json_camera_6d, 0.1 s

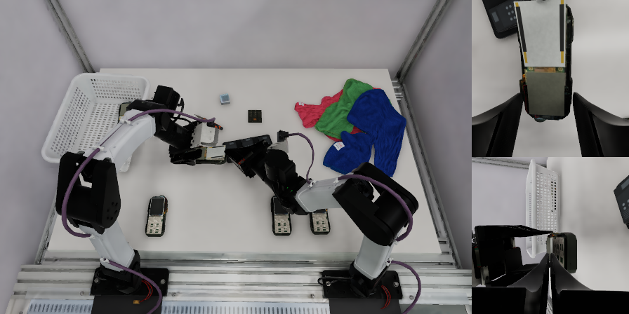R -14 -16 975, -57 -59 58, 29 51 81, 0. L -121 -11 999, 59 36 72, -6 92 -40, 55. Camera 964, -1 -50 -86
{"right": {"position": [-0.014, -0.016, 0.975], "rotation": [0.771, -0.626, 0.121, 0.290, 0.514, 0.807], "gripper": 0.000}, "left": {"position": [-0.121, -0.011, 0.999], "rotation": [0.803, -0.189, -0.565, -0.065, 0.915, -0.397], "gripper": 0.055}}

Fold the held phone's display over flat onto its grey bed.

{"right": {"position": [-0.035, -0.029, 0.958], "rotation": [0.777, -0.612, 0.146, 0.247, 0.509, 0.824], "gripper": 0.000}, "left": {"position": [-0.115, -0.010, 0.995], "rotation": [0.787, -0.187, -0.588, -0.078, 0.916, -0.394], "gripper": 0.040}}
